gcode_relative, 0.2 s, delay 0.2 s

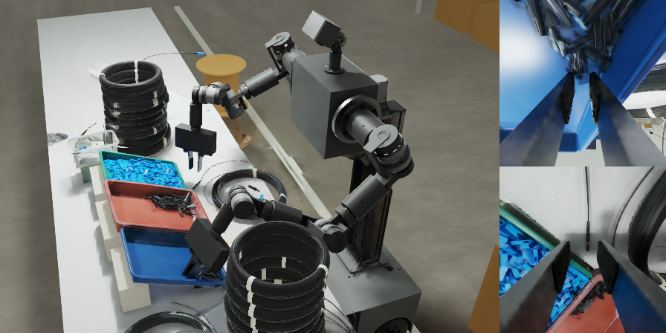R 438 -232 82, 9 8 -99, -71 71 -1, 29. L 604 306 70, 56 5 -83, -20 98 -7, 16. Camera 830 1476 1274, -28 -78 -56, -94 34 0

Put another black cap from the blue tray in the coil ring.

T1 G91 G1 X0.0 Y0.0 Z0.0 A0.0 B0.0 C0.0 S29.8
T2 G91 G1 X0.1 Y0.0 Z-2.4 A0.0 B0.0 C0.0 S16.3
